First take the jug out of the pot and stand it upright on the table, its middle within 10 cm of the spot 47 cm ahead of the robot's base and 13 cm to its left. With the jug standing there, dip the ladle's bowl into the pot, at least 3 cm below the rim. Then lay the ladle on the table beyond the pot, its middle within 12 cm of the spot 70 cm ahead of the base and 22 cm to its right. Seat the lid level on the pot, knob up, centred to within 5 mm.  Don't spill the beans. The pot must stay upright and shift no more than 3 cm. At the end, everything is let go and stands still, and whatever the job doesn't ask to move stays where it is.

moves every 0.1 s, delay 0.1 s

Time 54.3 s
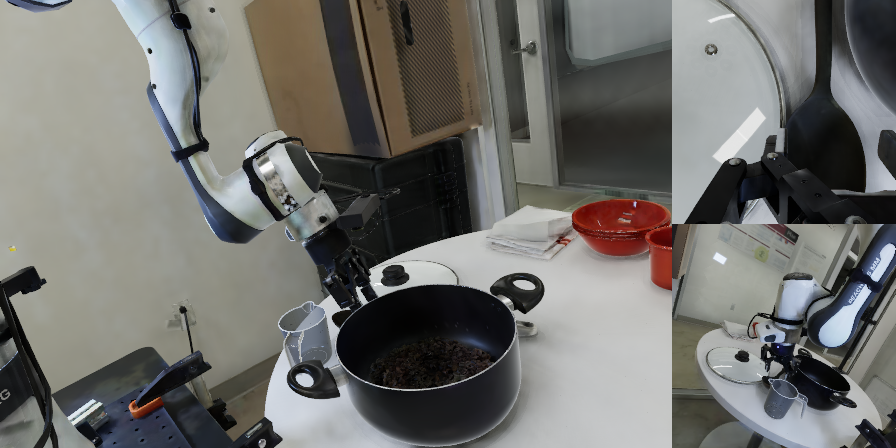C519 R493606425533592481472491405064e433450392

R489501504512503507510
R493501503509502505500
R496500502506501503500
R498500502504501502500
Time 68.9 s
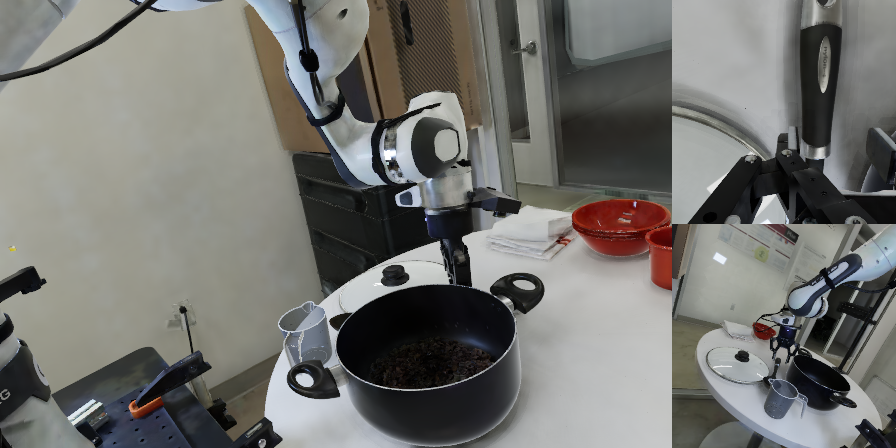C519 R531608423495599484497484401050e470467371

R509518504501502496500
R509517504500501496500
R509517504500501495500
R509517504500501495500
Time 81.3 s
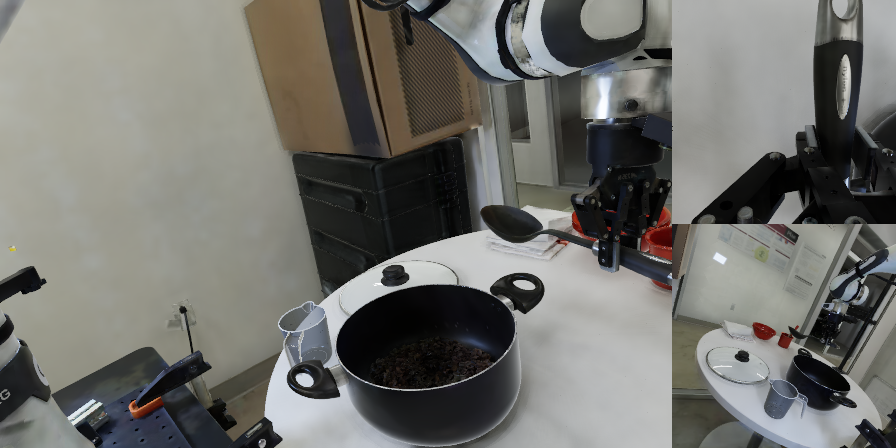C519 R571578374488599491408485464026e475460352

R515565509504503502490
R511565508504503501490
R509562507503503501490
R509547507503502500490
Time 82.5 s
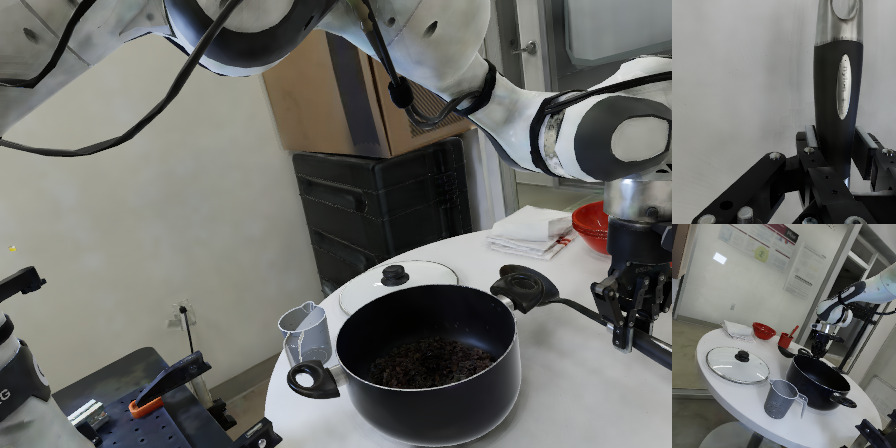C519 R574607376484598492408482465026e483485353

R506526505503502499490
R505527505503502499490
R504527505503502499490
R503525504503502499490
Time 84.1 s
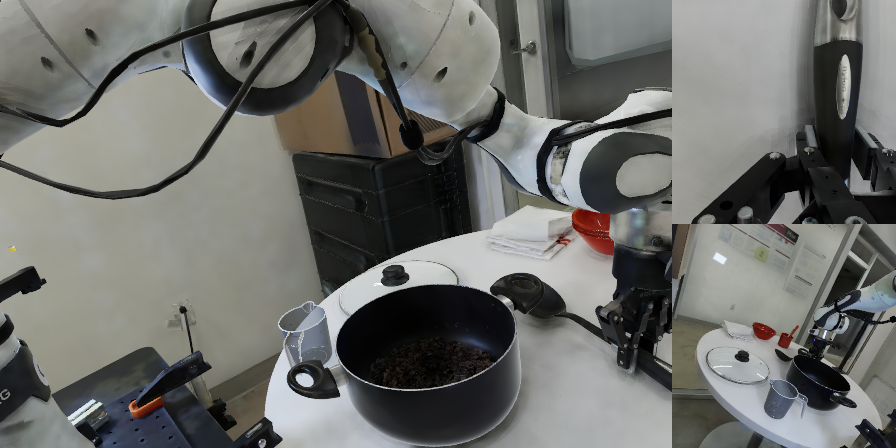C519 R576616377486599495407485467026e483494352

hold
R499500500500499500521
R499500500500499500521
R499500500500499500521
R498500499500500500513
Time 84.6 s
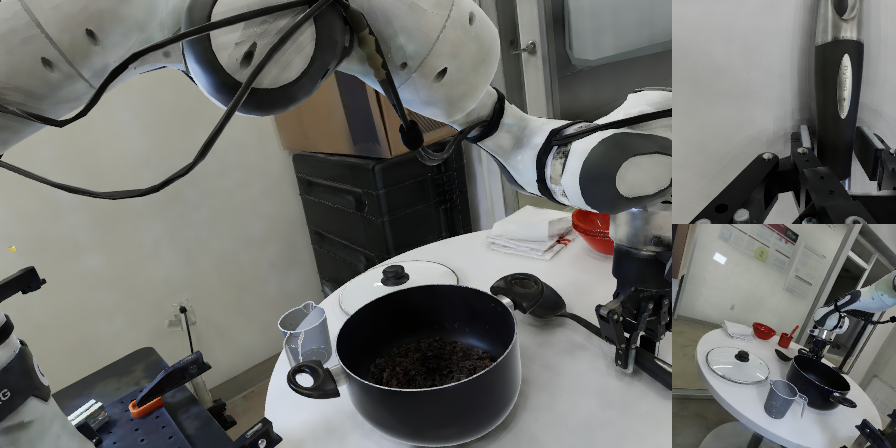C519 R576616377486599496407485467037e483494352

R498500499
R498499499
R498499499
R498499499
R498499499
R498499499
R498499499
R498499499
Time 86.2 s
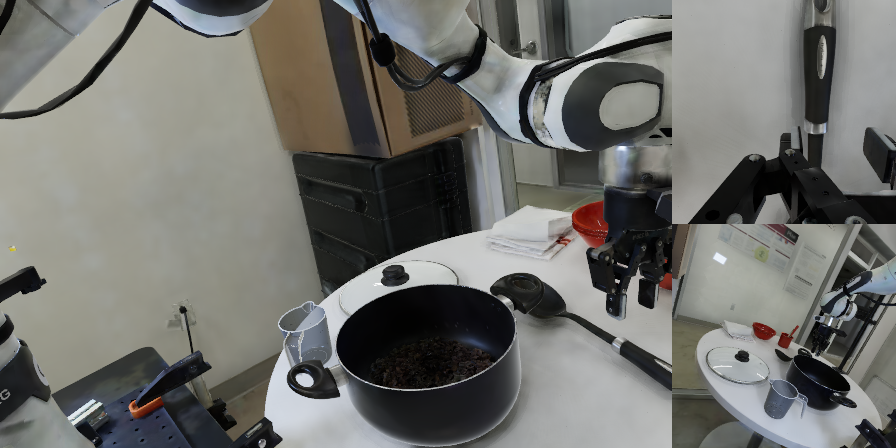C519 R576597379491600498406490466046e481476352

R458480537
R461491536
R465495536499502498500
R468495536500502498500
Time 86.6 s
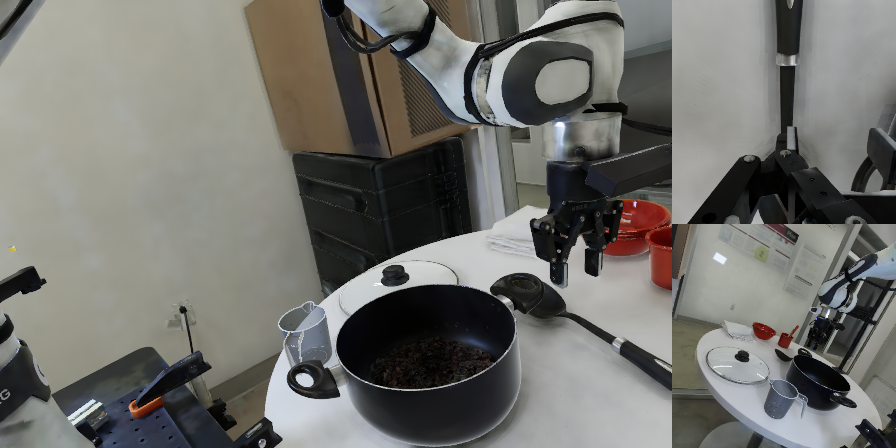C519 R563589392492600498407492465051e474462357

R478494525500502498500
R479493526500502498506
R480492528500502498506
R476492534500503497505
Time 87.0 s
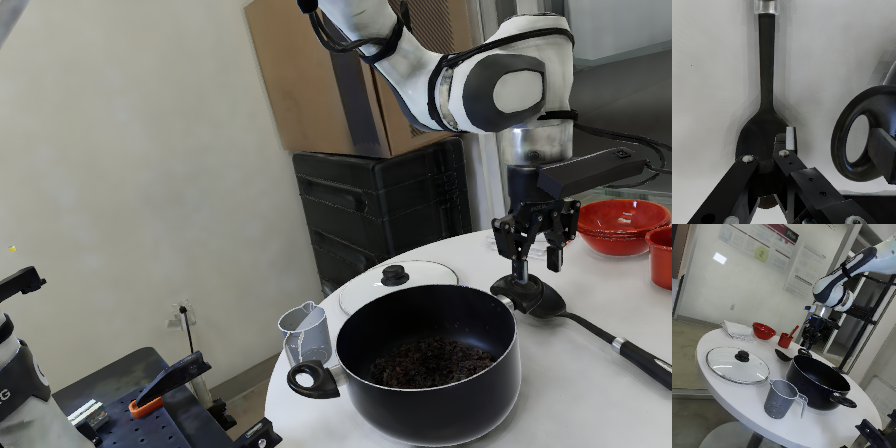C519 R555590401493600498407493464055e470458361

R483493527500502498500
R481493529500502498500
R481493531500502498500
R478493535500503497500
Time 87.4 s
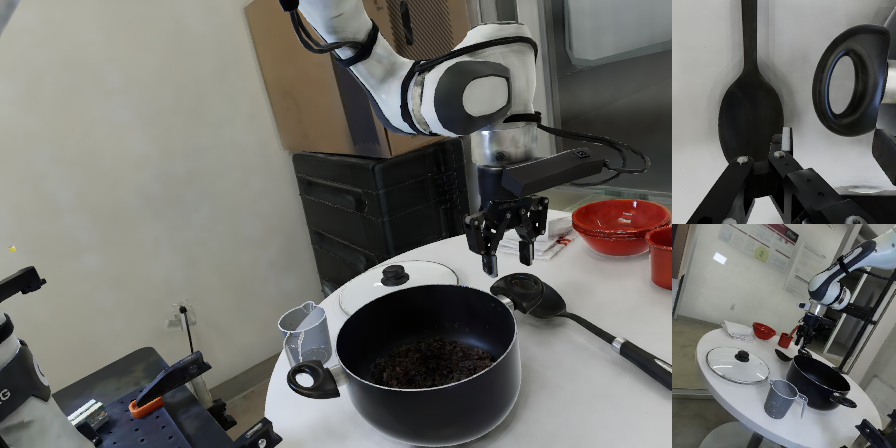C519 R547590409493600499407493464057e467455364

R484493528500502498500
R482493530500502498506
R482493532500502498506
R479494536500502497500
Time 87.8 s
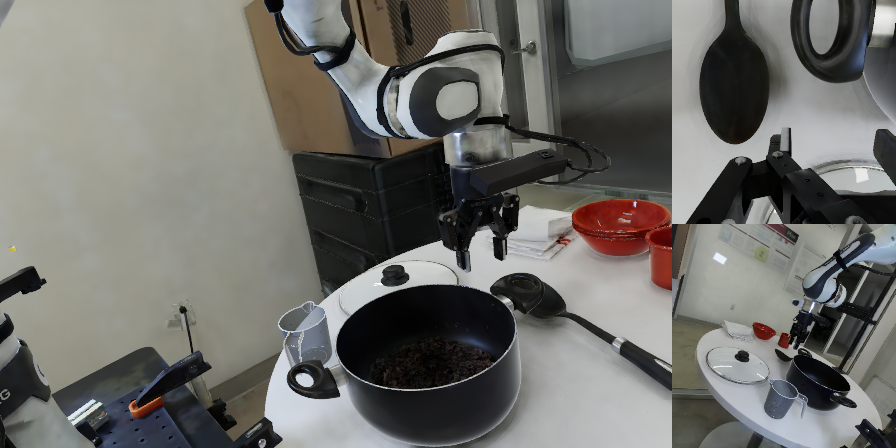C519 R540590417494600499407494464059e465453367

R485494529500502497500
R483494530500502497500
R482494532499502497500
R480493536499502497500
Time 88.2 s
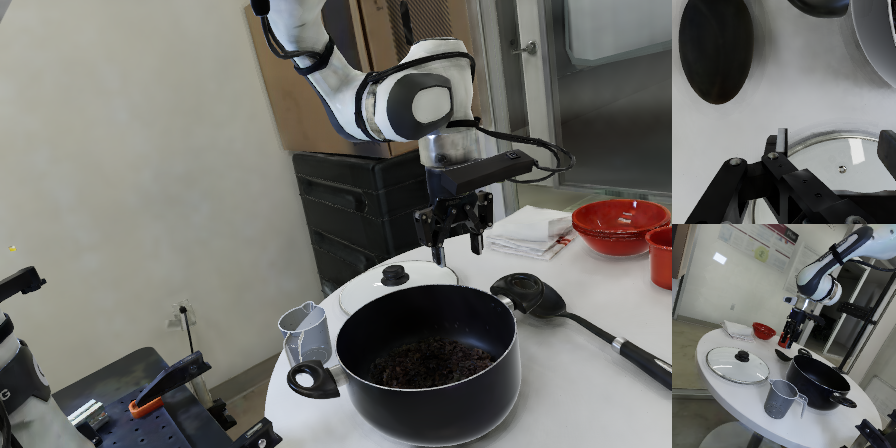C519 R533590426495600500407495464064e461452371

R486493529499502498500
R485493530500502497506
R485494531500502497506
R481495535500502497500
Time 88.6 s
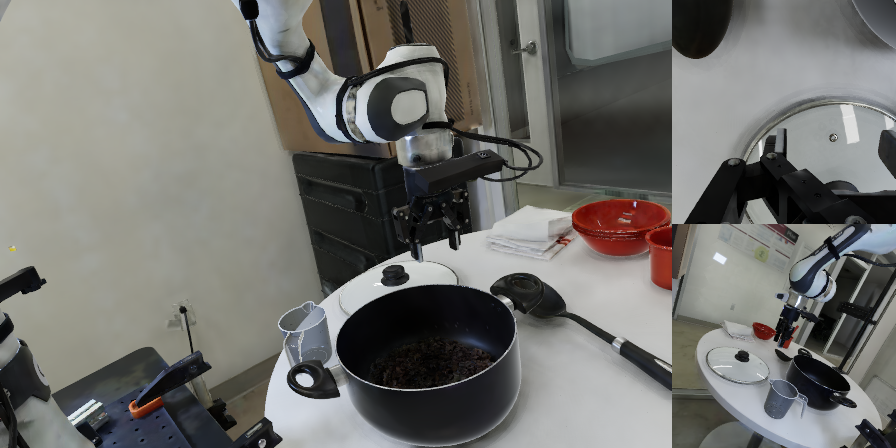C519 R525590435496600500406496465068e458452375

R486494529499501497500
R484494532499501497500
R484494534500501497500
R483495535500502497500
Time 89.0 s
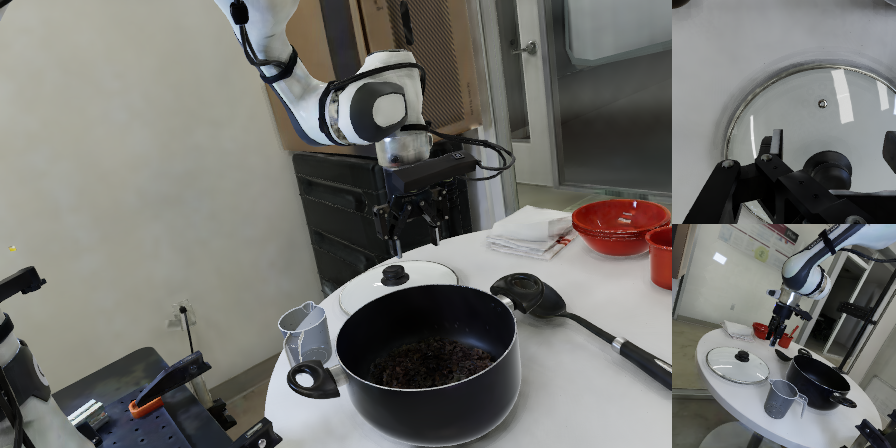C519 R517590444496600500406497465070e455452378

R488495530500501497500
R490495527499501497506
R494496525499501497506
R496496523499502496505
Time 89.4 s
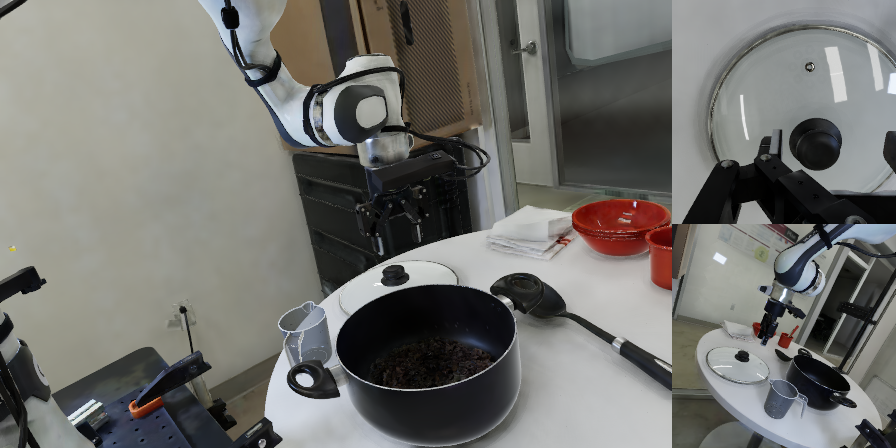C519 R510590451497600501406497465073e452452381

R499496522499501496500
R501496520499501496500
R504496518499501496500
R506497516499501496500
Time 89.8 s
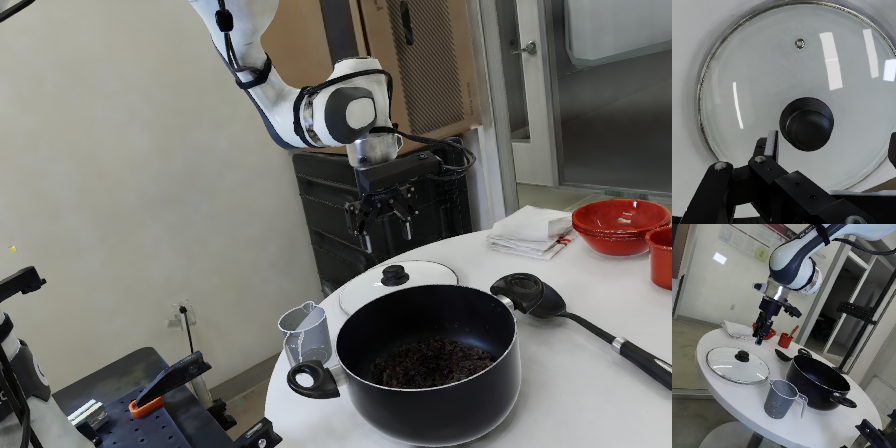C519 R506590455497600501406497465076e450452383

R507497516499501496500
R507497516499501496500
R507497517499501496500
R508497515499501497500
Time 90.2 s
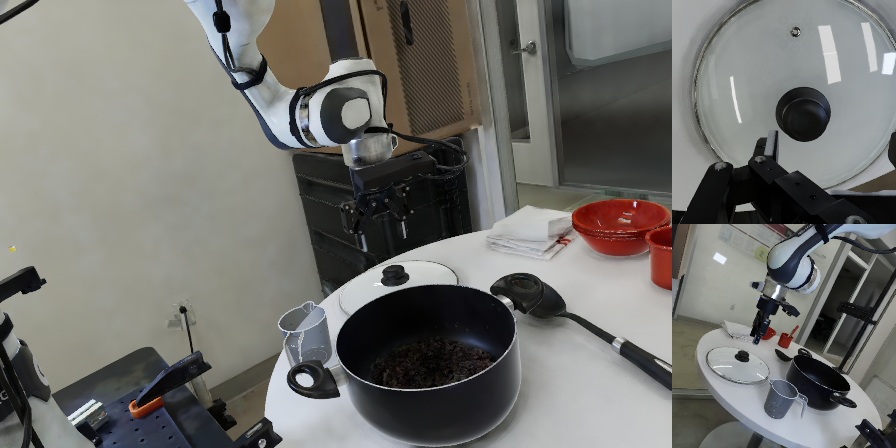C519 R504589457497600501406498466076e449452384

R510498513499500497500
R511498510499500497500
R512499509499501497500
R512499509499501497500
R512499509499501497500
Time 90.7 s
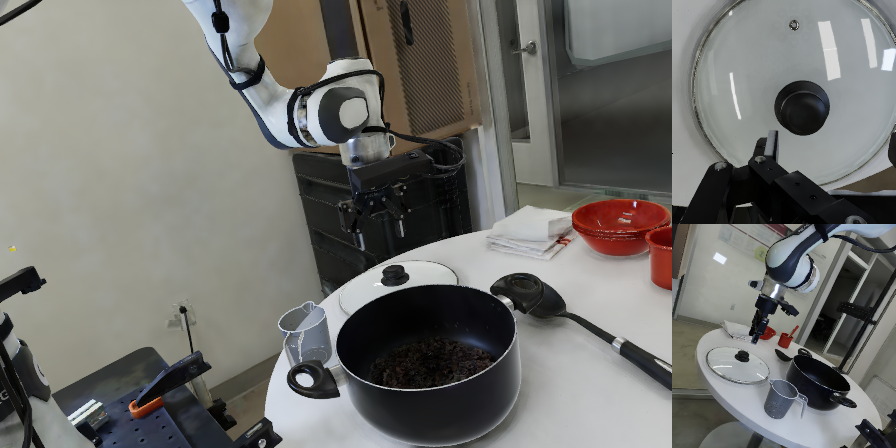C519 R503589459498600502406498466076e448452384

R511499509499500497500
R508501507
R504502504
R501502501
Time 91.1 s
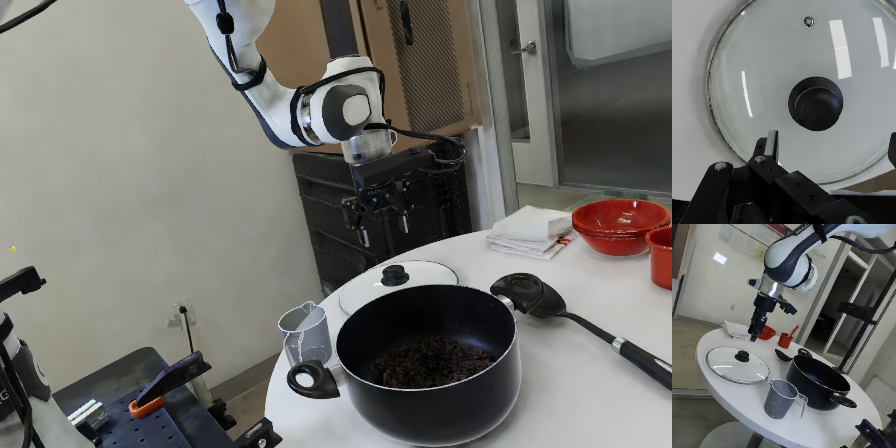C519 R506589461500600502406501466076e449453385

hold
R499499498
R499498498
R499498498
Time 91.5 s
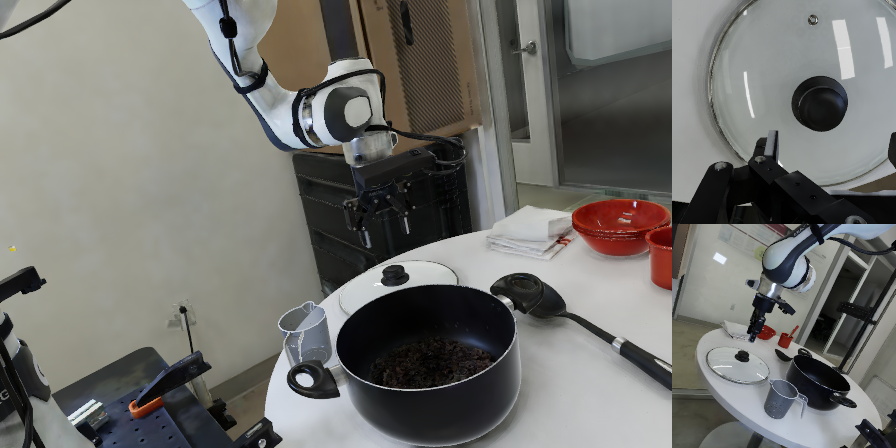C519 R506590461501600501406501466076e449454385

R499498498
R499498499
R499498499
R499498499
R499498499
R499498499
R499498499
R499498499
R499498499
R499498499
R499499499
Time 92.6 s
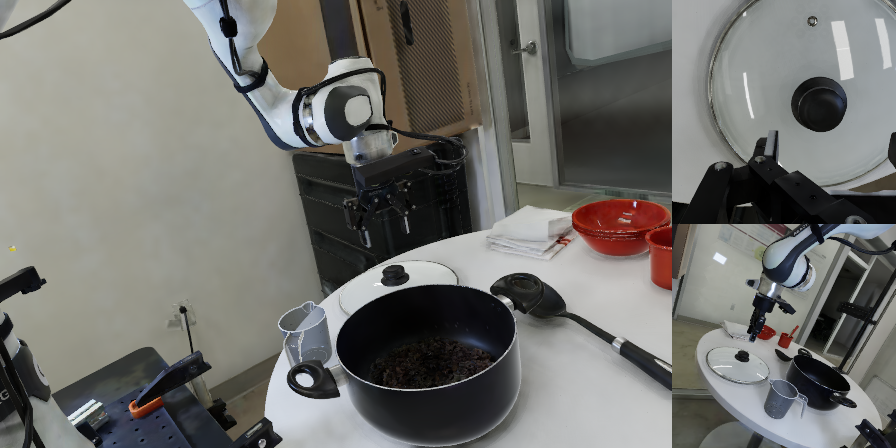C519 R507589461501600501406501466076e449454385

R498500499
R498500499
R498500499
R498511499
R498521500
R499531501
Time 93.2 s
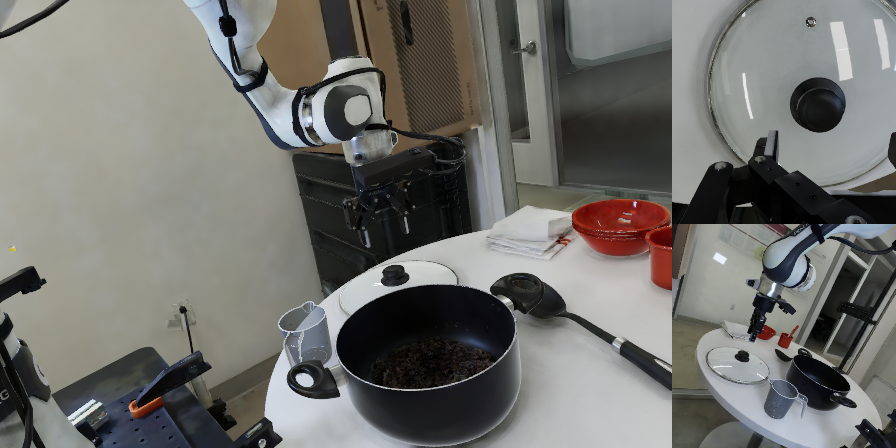C519 R506589461500600500406500466076e449454385

R501538503
R503540506
R506533509
R508529511502500498500
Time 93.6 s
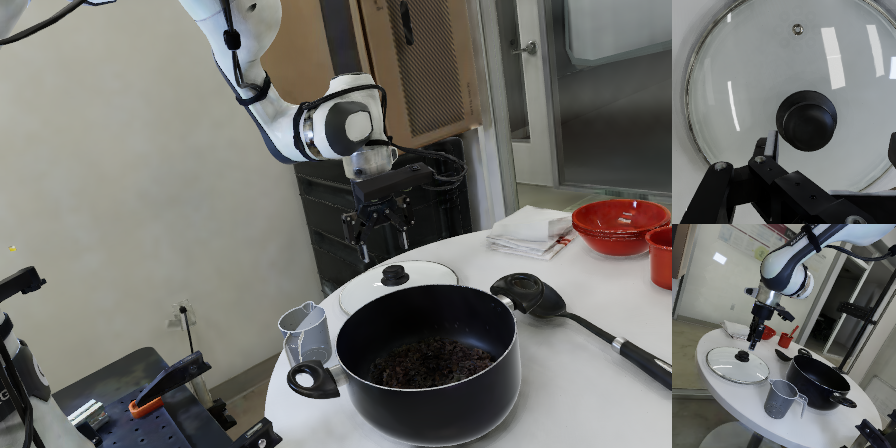C519 R504596458499600498406498466076e450457387

R509524512503500498500
R510522512503500498500
R510521511503500497500
R509521511503500498500
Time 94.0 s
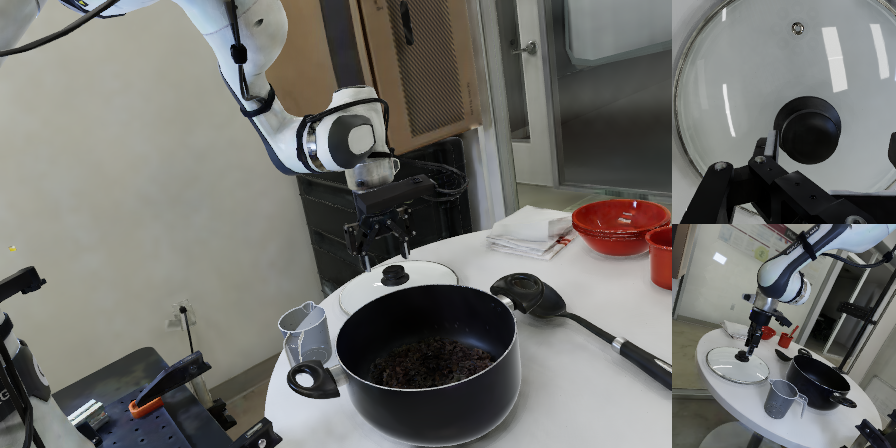C519 R504602458498600498406498466076e451461388

R509518511503500498500
R509518511503500498500
R509518511503500497500
R509517510503500497500
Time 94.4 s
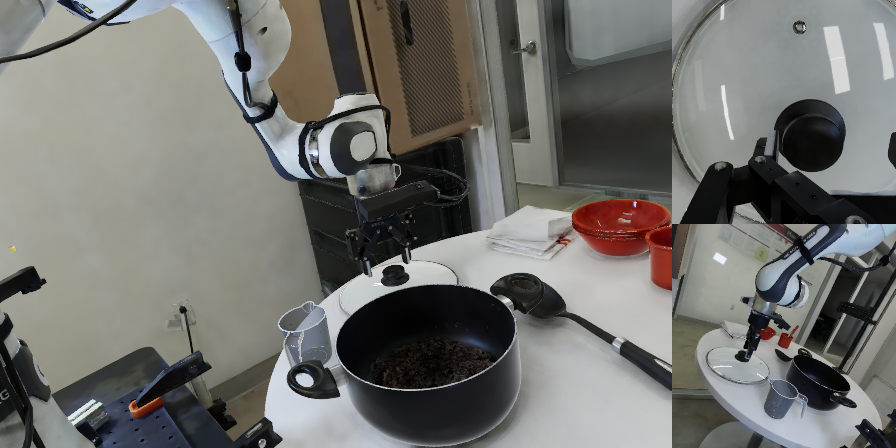C519 R504604458498600498406498466076e452463389

R509515510503500498500
R509513510502500498500
R509511510502500498500
R509510509502500498500
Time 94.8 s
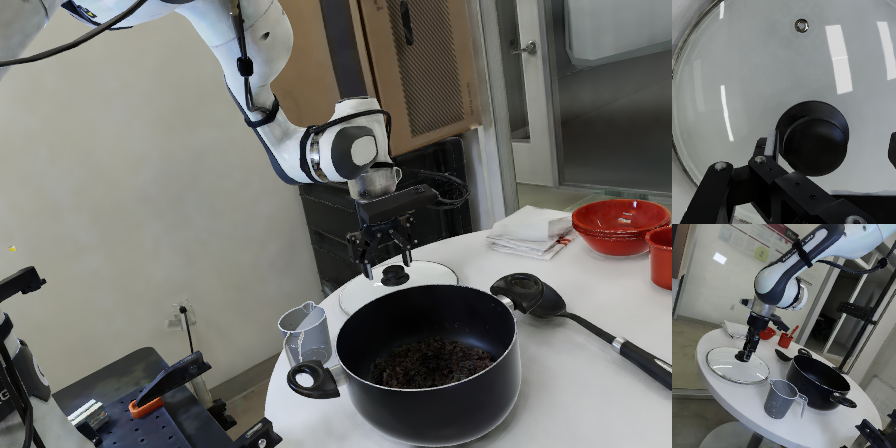C519 R504606459498600498406498466076e452464389

R508510508502500498500
R507509507
R505507505502500498460
R503504503501500499460
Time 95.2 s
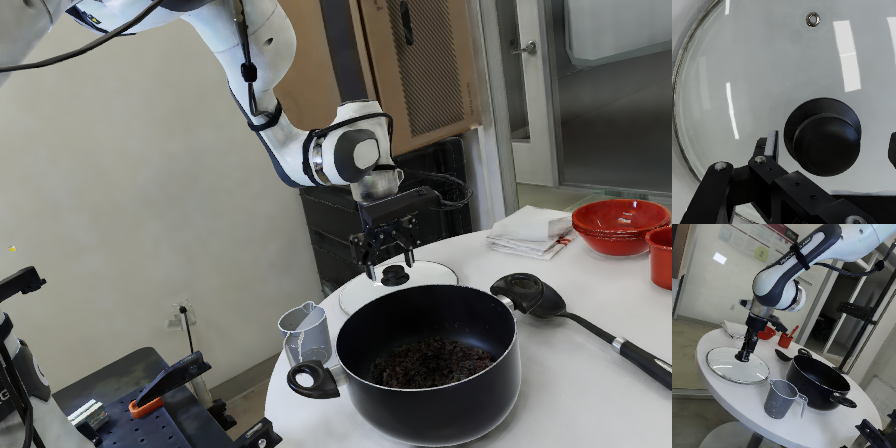C519 R505607460499600499406499466076e452466390

R501501501501500499460
R500499500500500500460
R500497500500500500460
R498498499500500500460
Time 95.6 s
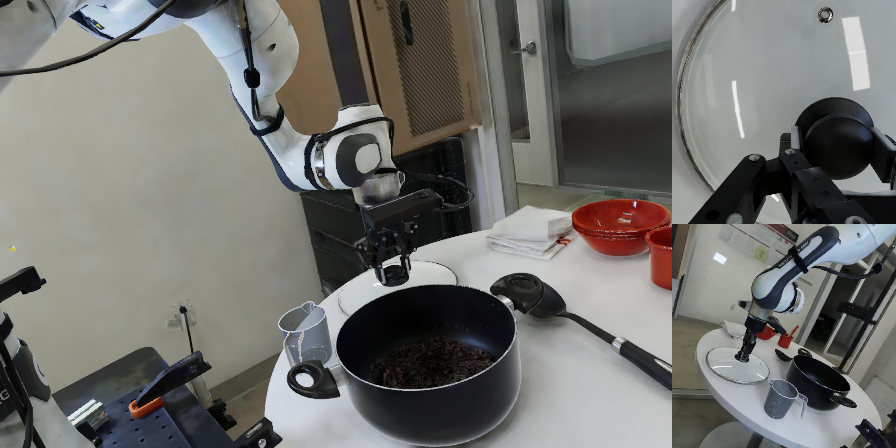C519 R506609461500600501406501466046e453467390

R498498499500500500460
R498498499500500500460
R498498499
R498498499
R498498499
R499498499
R499498499
R499498499
R499498499
R499498498
R499498498
R499498498
R500498499
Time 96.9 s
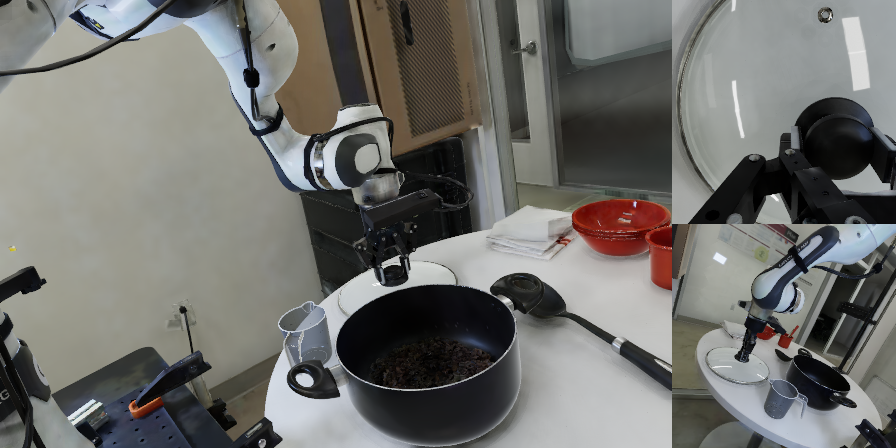C519 R506609461500600501406501466046e453467390

R500498499
R501498499
R501498500
R501498500
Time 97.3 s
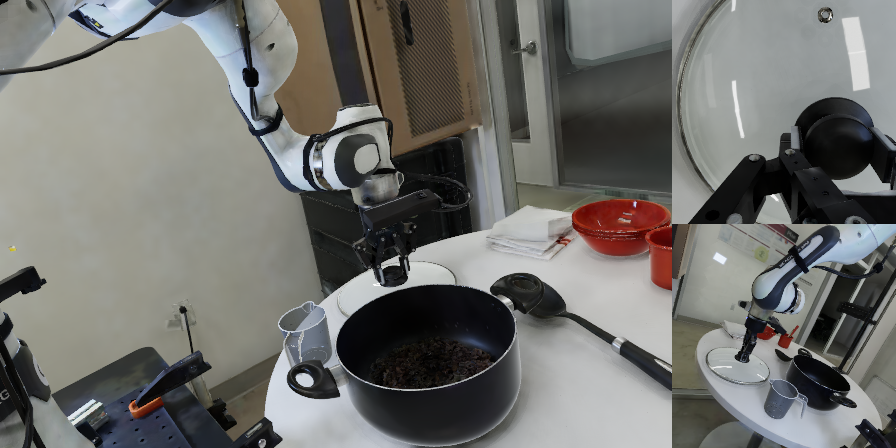C519 R506609461500600501406501466046e452466390

R501498500
R501484500
R501470500
R501448501
R499430500
R497419493
R495415487
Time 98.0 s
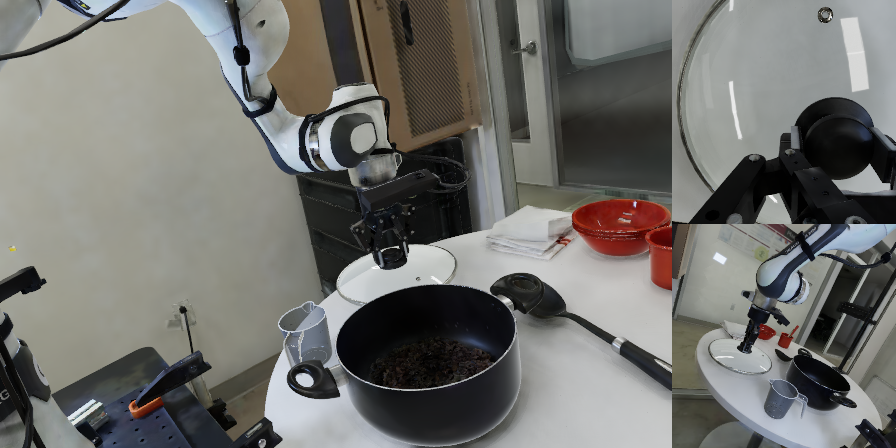C519 R507597462502600502406503466046e450459387

R495425468498501502490
R495438451498501502490
R495460440498500503490
R495477438498499503490
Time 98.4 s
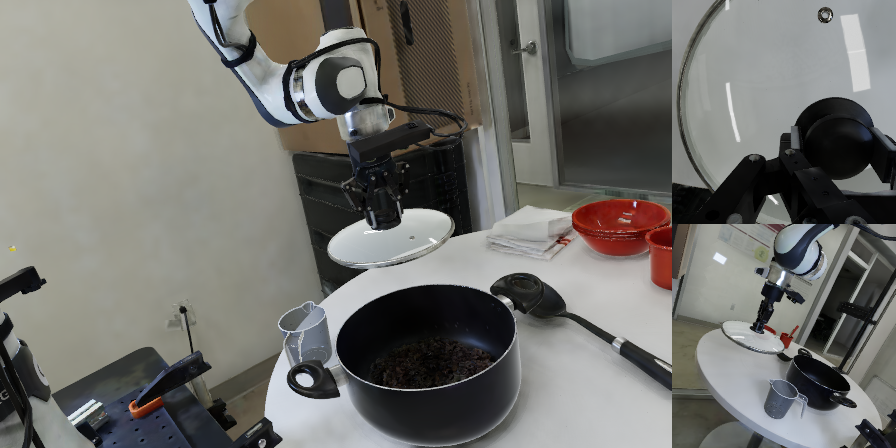C519 R508576456503600502405503468046e446445379

R495488441499498503490
R496493460500498502490
R498493466502497501490
R500492467503497500490
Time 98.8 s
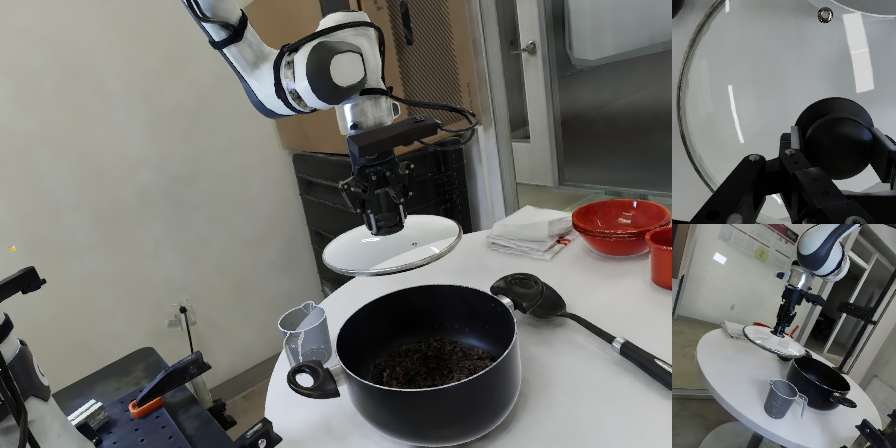C519 R507573438500600498405500469046e443436371

R502490463503497500490
R503490471503498500490
R503489469503498500490
R503489468503498500490
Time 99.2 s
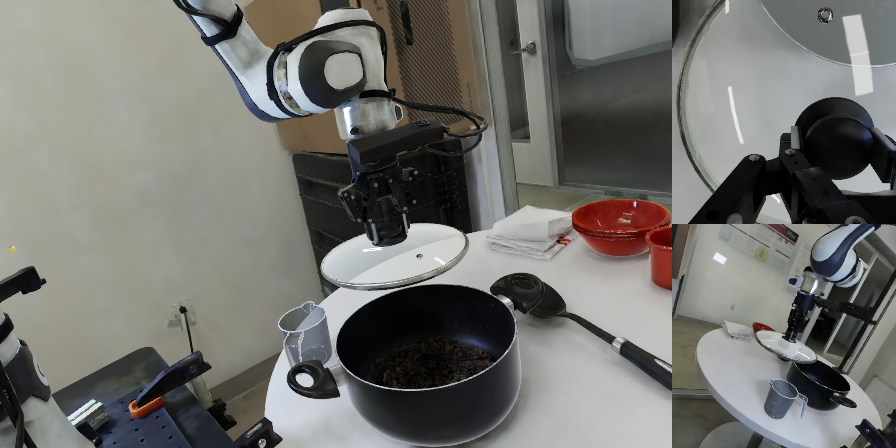C519 R507573426500600497405499468046e442432366

R503489464503498500490
R504490473504498500490
R505489471504498500490
R505489469504498500490
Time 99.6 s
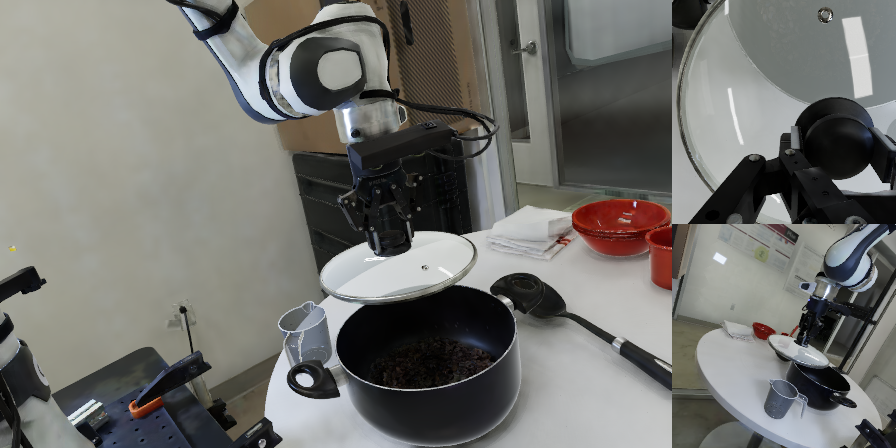C519 R507573414500600497405499468046e441429361

R506489464504498500490
R506489474504499499490
R507489472504499499490
R507489470504498499490
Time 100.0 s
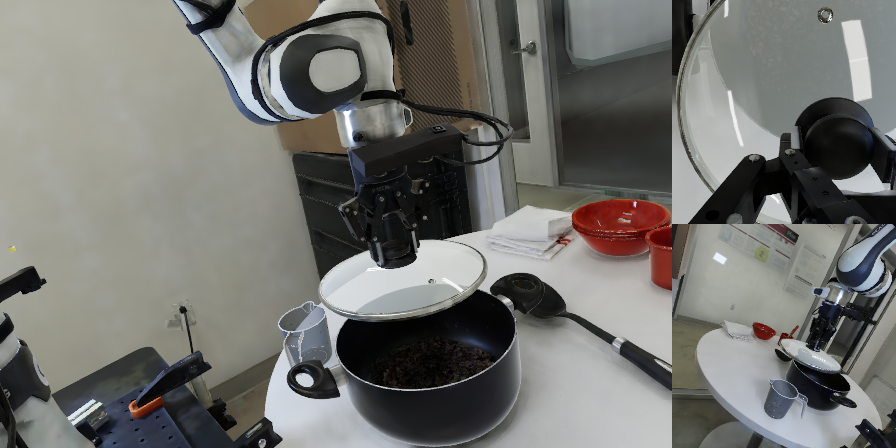C519 R507572402500600497405499468046e439426356

R507489465504498499490
R508490475503498499490
R508495477503499499490
R509500482504498499490
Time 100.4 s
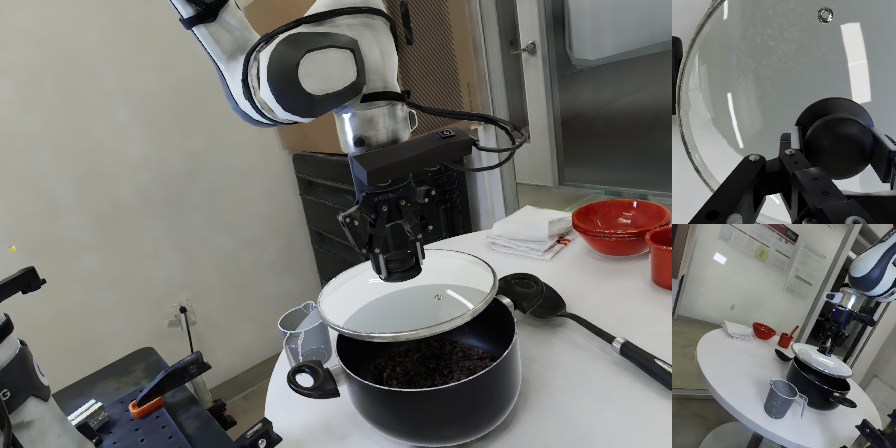C519 R507572391499600497405498468046e438424352

R509504484504498499490
R510504487504498499490
R512506493503499499490
R513507500503499498490
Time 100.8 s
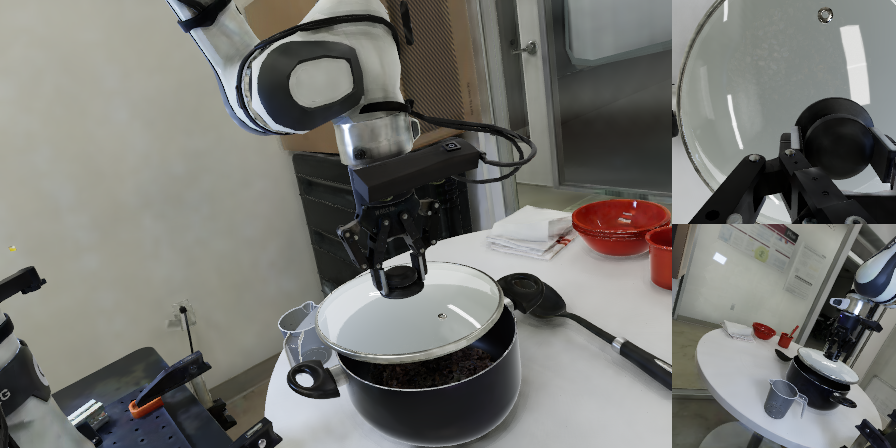C519 R506574384499600498406498467046e438424350

R513508505503499498490
R514510507503498499490
R514510508503498499490
R515510508503498499490
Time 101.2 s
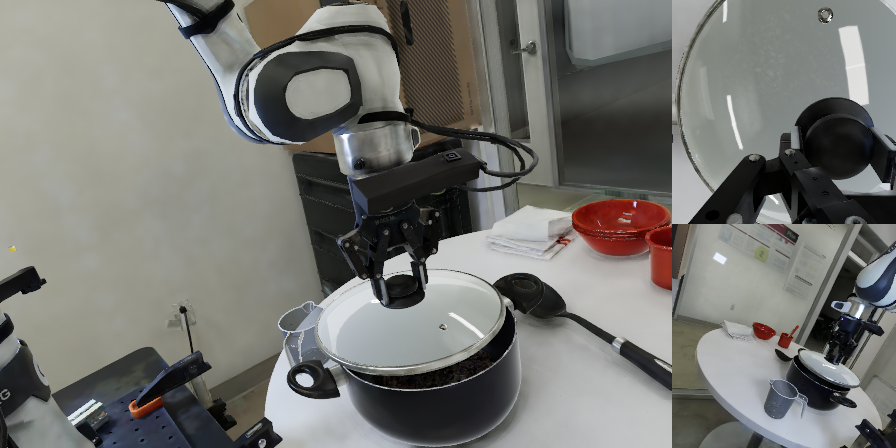C519 R505576383499600498405499467046e439424350

R515509509503499499490
R515509509503499499490
R516506509503499499490
R516504510503499499490
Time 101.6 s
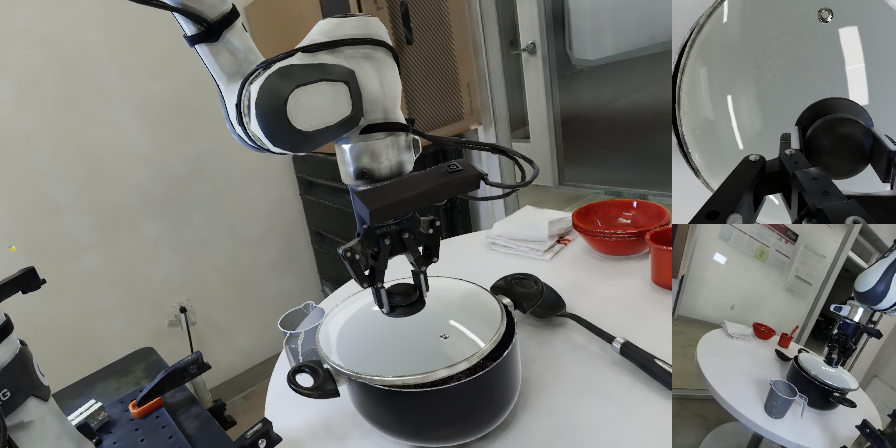C519 R505579382499600498405499467046e441425351

R516502510503499499490
R516500510503499499490
R517500510503498499490
R517500510503498499490
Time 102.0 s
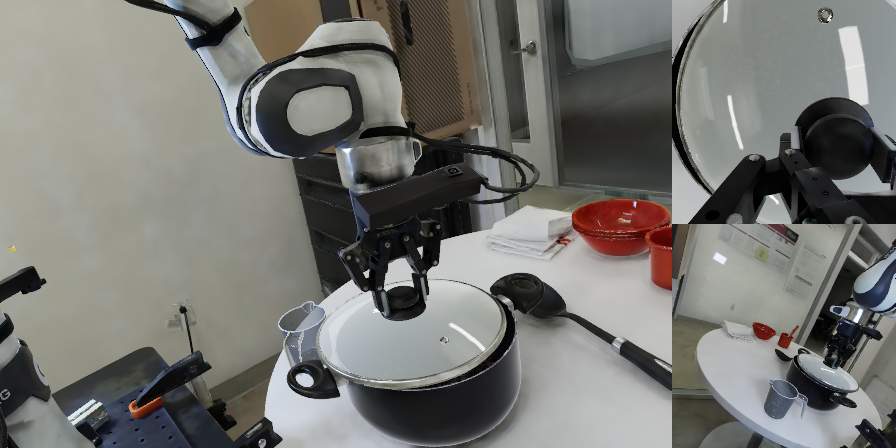C519 R505580382499600498405499467046e441426352

R515500509
R511501507
R506502504
R501501502
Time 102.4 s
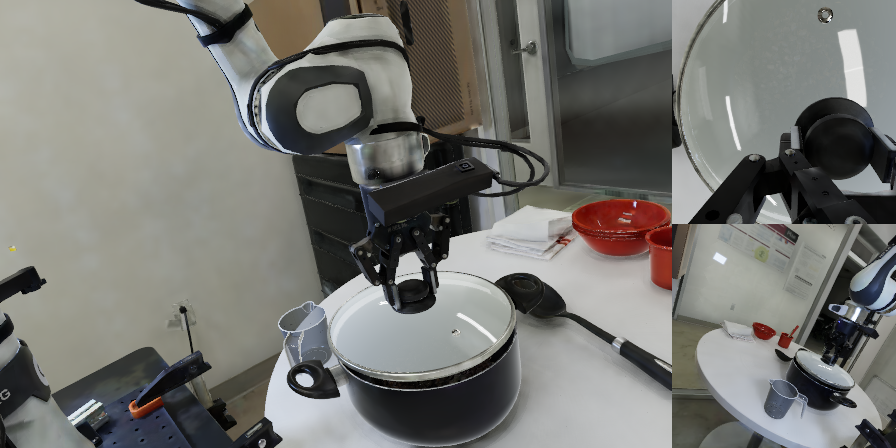C519 R509580385500600501406501466046e443427352

R499501500
R498499499
R498498499
R498498499
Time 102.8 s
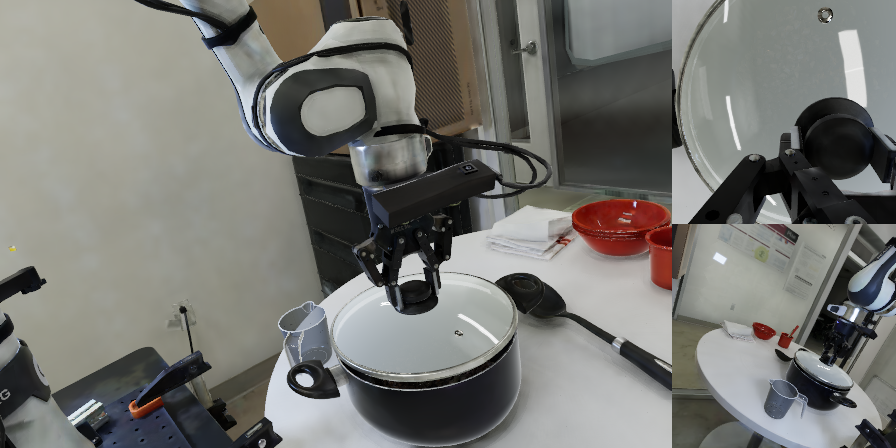C519 R510580385500600501406500466046e444427353

R498498499
R499499499
R499500499
R500502500
R500504500
R500506500
R500507500
R501509500
R501509501
R502509501
R502509501
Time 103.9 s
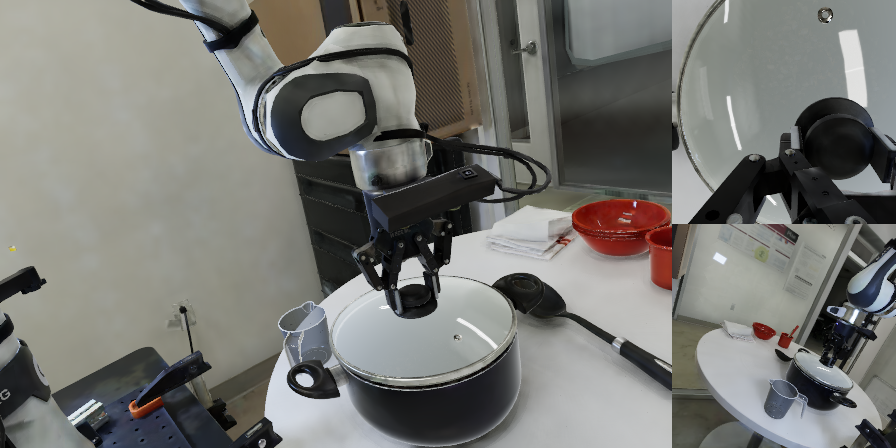C519 R509582385500600501406500466046e445428353

R503509501
R503509501
R503509501
R503509502
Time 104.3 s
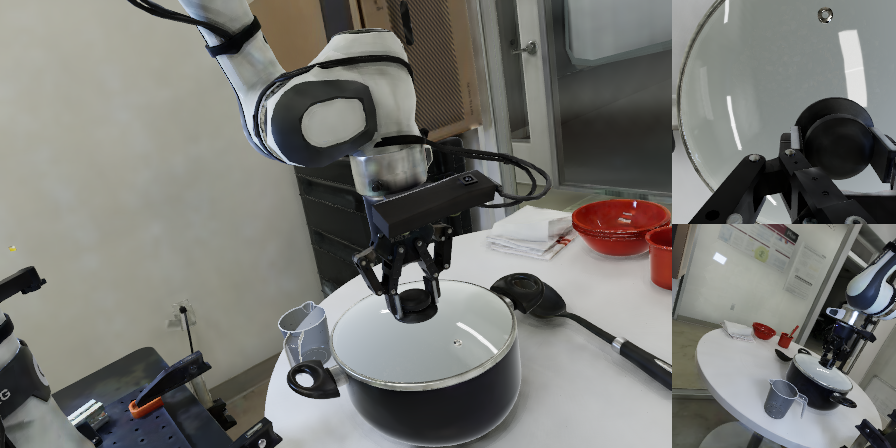C519 R509583385500600501406500466046e445429354

R503507501
R502507501
R502507501
R502507501
R502507501
R501507501
R501506501
R501506500
R501506500
R501504500
R501502500
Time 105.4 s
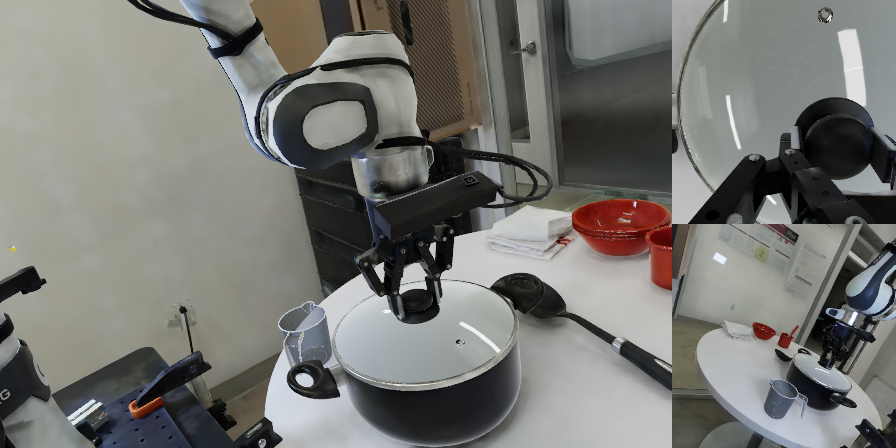C519 R510584385500600501406501466046e446429354

R500502500499500500525
R500502500499500500525
R500502500499500500525
R499502499499500500519
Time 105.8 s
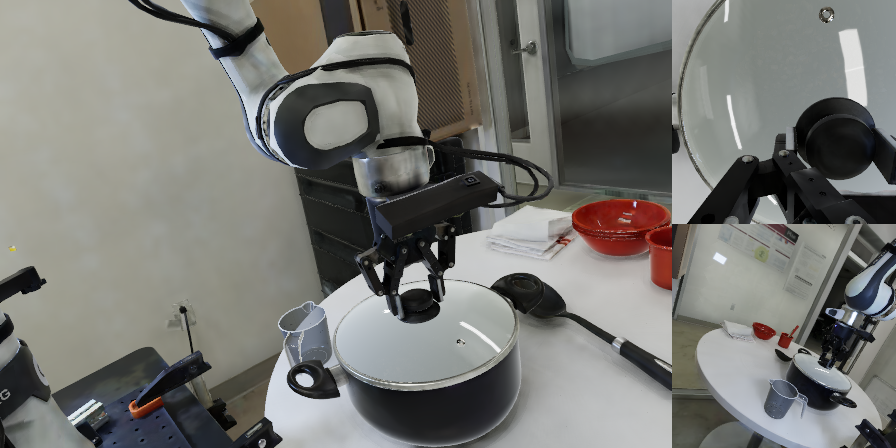C519 R510584385500600501406501466057e446429354

R498501499499500500509
R497499499
R498498499
R498498499
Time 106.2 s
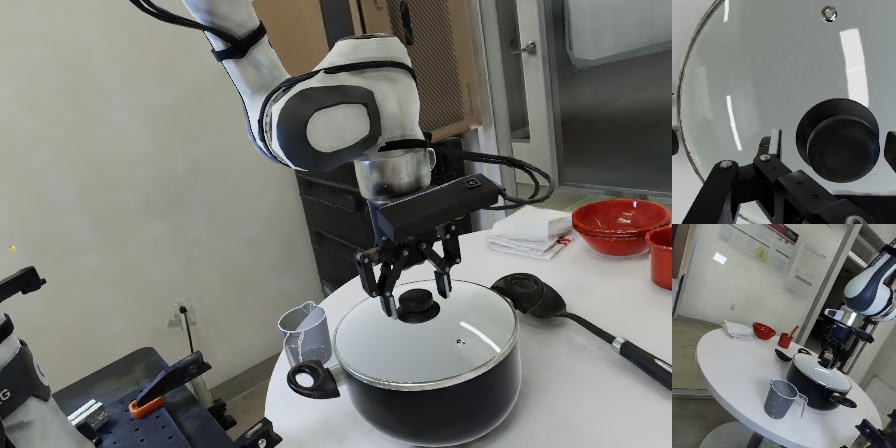C519 R510585385500600501406500466071e447430355

R498498498
R499498497
R499498498
R498498498
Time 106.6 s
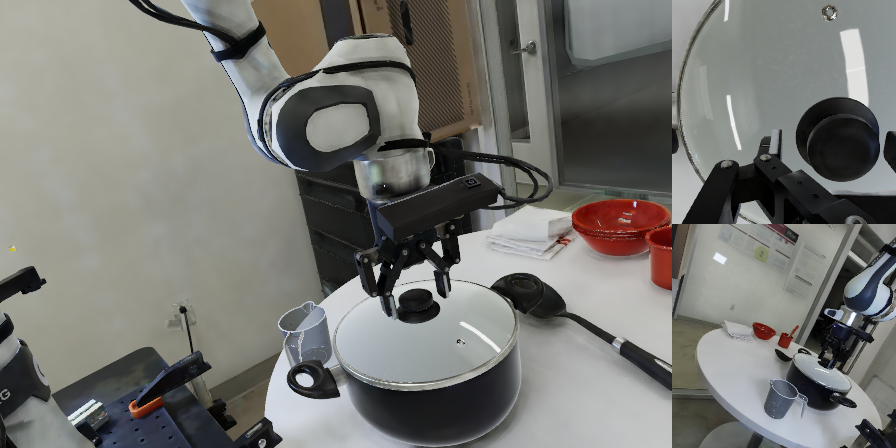C519 R510585385500600501406501466071e447430355

R498486499
R498473499
R497452499500501500508
R495436498500500501508
